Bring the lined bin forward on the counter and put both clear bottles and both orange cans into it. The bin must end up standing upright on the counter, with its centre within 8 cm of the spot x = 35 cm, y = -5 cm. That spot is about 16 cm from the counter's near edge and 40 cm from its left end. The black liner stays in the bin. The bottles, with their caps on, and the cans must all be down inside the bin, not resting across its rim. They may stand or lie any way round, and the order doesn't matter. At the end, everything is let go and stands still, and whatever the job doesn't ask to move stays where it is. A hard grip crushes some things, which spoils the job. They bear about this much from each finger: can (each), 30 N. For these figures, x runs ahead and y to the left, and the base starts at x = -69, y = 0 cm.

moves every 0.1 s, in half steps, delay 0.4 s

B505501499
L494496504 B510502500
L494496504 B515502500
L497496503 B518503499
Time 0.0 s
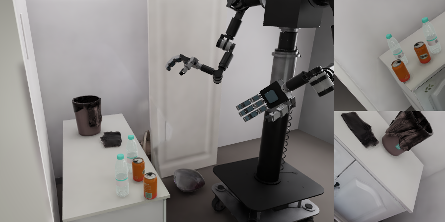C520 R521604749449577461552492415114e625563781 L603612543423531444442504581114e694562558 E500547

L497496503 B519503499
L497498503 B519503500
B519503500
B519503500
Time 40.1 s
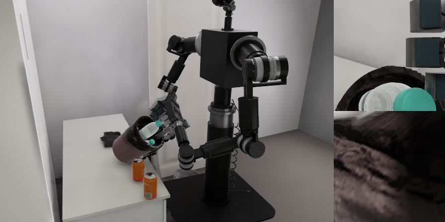C520 R486670605426563477542571557012e512633735 L484635576423562517448424539019e581634522 E500547

L474522517
L480514510502498501509
L487508506502500501509
L494502504500500500515
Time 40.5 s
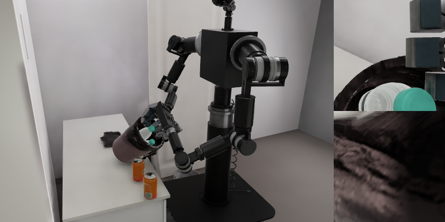C520 R486670605426563477542571557012e512633735 L475644581425564516442425531019e575632528 E500547

L495500503500500500515
L497500501500500500511
L500498500500500500506
hold
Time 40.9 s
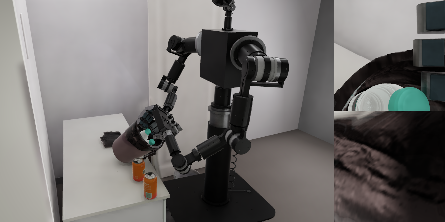C520 R487670605426563477542571557012e512633735 L472647583425564516442424530038e571631529 E500547

hold
hold
hold
hold
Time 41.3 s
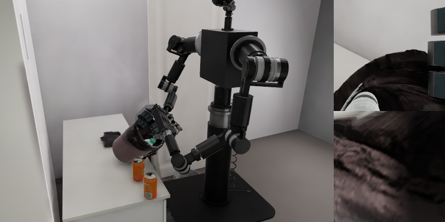C520 R486670605426563477542570557012e512633735 L472647583425564516442424530049e570631529 E500547

hold
hold
R500500500499502502500 L516482490
R499500497 L532466479
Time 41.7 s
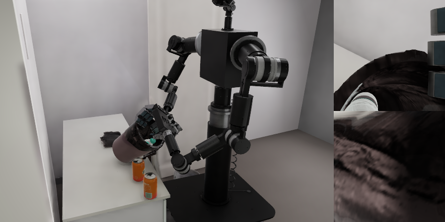C520 R486670605426563477542570557012e512634735 L472647583425564516442424530049e572631529 E500547

R496494501499502497500 L538456472499498497500
R492490504497502495500 L541448469498496493500
R482480511493500489500 L528444471496490486500
R474472517488500484500 L515440471492484479500
R459464524485502476500 L497440476489480469500
R448458530482502471500 L483440480487476462500
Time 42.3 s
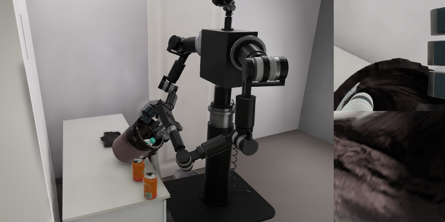C520 R486669604426564478544570556012e512633736 L480637579426566515440426530049e581633529 E500547

R435460540479502466500 L471460480487474462500
R426466546477502461500 L466482481484474463500e469496505
R419472549475502460500 L464516482484474463515e467496512
R419478548474502462500 L466544483485476468515
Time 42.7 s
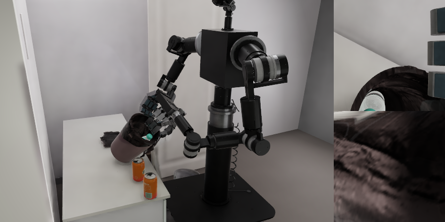C520 R479662609439573470556567549012e509632740 L480624574443582502421445525049e589634529 E500547

R425482545478502465500 L469578486489480469517
R432490541481502469500 L470598488490482472513
R446494531485502476500 L474602489490484472518
R457498524487502481500 L476602488492484472513
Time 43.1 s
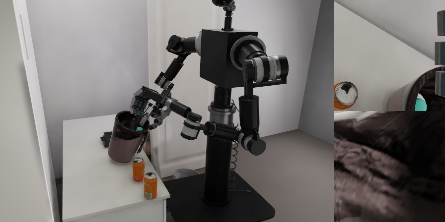C520 R466656617460581457573556539012e505630744 L475626570466593486406468514062e585634530 E500547

R471500518491502489500 L480584491494486479510e484490537
R482502511496502494500 L483566494495490484506e485490533
R492502504 L492532498497494491500
L498506499
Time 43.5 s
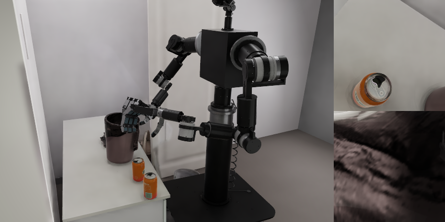C520 R453654625478581446584544531012e501629744 L469647567490597477400491503090e582633535 E500547

hold
hold
hold
hold
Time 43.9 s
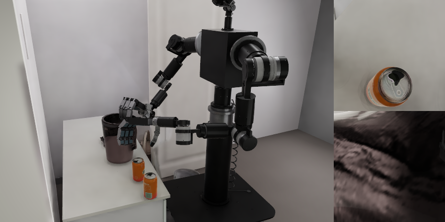C520 R450654627482580443586541529012e501629744 L466658567501596473400500497098e580631540 E500547

hold
hold
hold
hold
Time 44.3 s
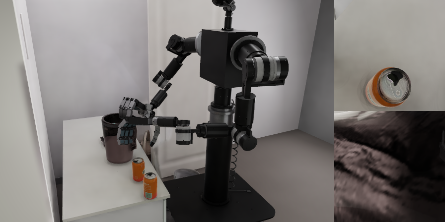C520 R449654627481580443586541529012e501629744 L466658567501596473400500497098e580631540 E500547

L494520492
L490540486
L488554484
L485564481
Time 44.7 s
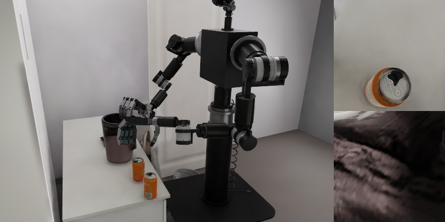C520 R449654627481580443586541529012e501629744 L466658567501596473400500497098e580631540 E500547

L488564484
L489560488503502499500
L491550495503502499495
L492540498503500499495e488494511
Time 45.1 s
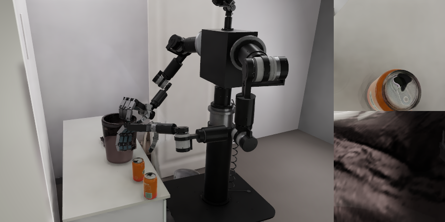C520 R449654627481580443586541529012e501629744 L464669564501596473400500497098e579632538 E500547

L495528503500500500493
L494520506500500500491
L493512508500500500491
L492504506502500501489
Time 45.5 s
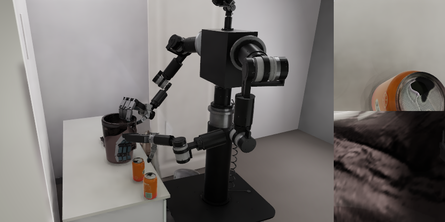C520 R449654627481580443586541529012e501629744 L462681561501596473400501498093e577631536 E500547

L492500504502500501487
L494498504500500500484
L497492503500500500491
L500486500500500500490
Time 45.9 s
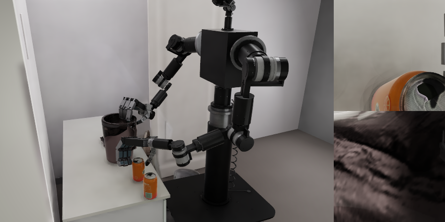C520 R449654627481580443586541529012e501629744 L461684562501596473400501498073e575631538 E500547

L500468500
L498452499
L501434498
L501416498
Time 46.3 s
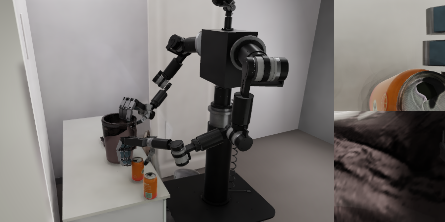C520 R449654627481580443586541529012e501629744 L460682563501597474400500498049e574631538 E500547

L499406497
L499400497
L497416495e477490518
L499430497e477488520
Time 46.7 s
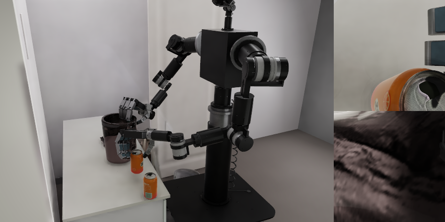C520 R449654627481580443586541529012e501629744 L460669563501597475400501497048e574631538 E500547

L500462500
L500492500
hold
hold
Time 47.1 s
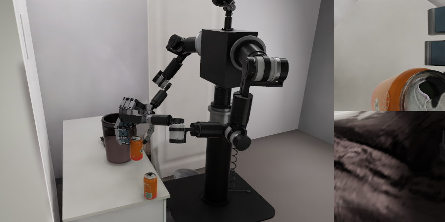C520 R449654627481580443586541529012e501629744 L460652563501596474400500498048e571630538 E500547

hold
R503500497502498501500 L514488502502502507500
R506498494503498503500 L530476504506506514500
R519498487508500509500 L542468505510508520500
R531498481510500516500 L549464505512508523500
R544502474514498521500 L554462509511510525500
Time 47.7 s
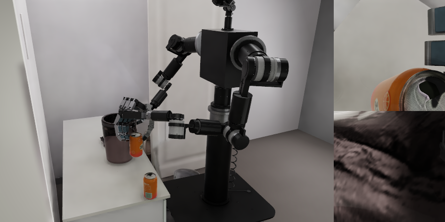C520 R450654627481580443586541529012e501629744 L460648563499597474400498498048e573630539 E500547

R555504467517498526500 L556462508510512526500
R567512461519498533500 L556460508511510525500
R577518455523500539500 L556460508513510525500
R583524451525500540500 L556460508513512525500
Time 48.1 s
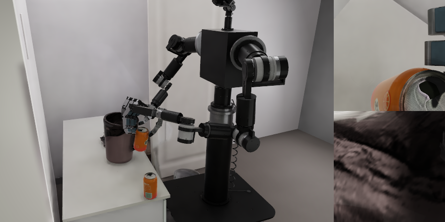C520 R455654623471582450581549533012e502629744 L470640565480596482402481505048e584632536 E500547

R583530451526498538500 L554458509513512525500
R575540455526498538500 L554460509511510525500e544492512
R572548458523498539500 L556460508513510525500e542492513
R560548465521498534500 L554460507513510525500
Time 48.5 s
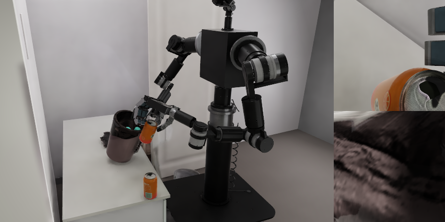C520 R469658615448578465565563542012e506630742 L481632566461592492408461510048e597633535 E500547

R550546470518498529500 L554458507510512526500
R536538478514500521500 L550468508511510525500
R526530483512500516500 L544476508510510522500
R518520489507498511500 L530498510507508517500
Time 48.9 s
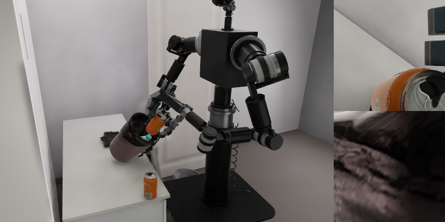C520 R484668606427565477545570555012e511633737 L493623568443582502419443513048e606632536 E500547

R511510493504498508500 L517518512506506514500
R505504497 L500540515505504510500
L486556519504502506500
L472562522504502506500
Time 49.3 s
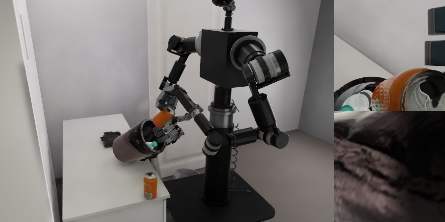C520 R489675603420557482536570562012e515634732 L501619569431572511430430514048e610631536 E500547

L462564526504502506500
L455558528506502508500
L452552531507500511500
L452544531508500509500
